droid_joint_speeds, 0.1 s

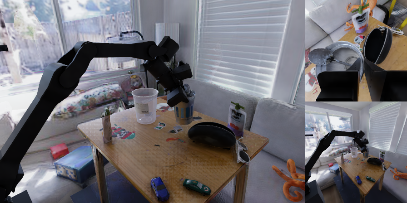R joints -3 132 126 -47 18 41, 584 -80 152, 56 -33 -76, -69 -69 -21, 4. Camera 52 -456 404, 64 67 -37, 71 -70 -3

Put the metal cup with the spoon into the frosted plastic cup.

[-0.13, -0.63, -0.29, 0.31, -0.79, -1.09, 0.95]
